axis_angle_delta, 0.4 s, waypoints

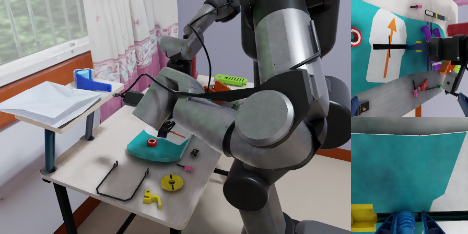R 331 -91 33, 0 0 -100, -3 100 0, 26. L 265 126 181, 34 -74 -58, 3 -60 80, 101. Camera -64 816 601, 35 -79 -50, -91 -41 0

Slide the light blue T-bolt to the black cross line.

right position: 0.1 5.2 0.1; rotation: 0.51 -0.85 0.15 0.3; gripper: 2.5
left position: 0.0 0.0 0.0
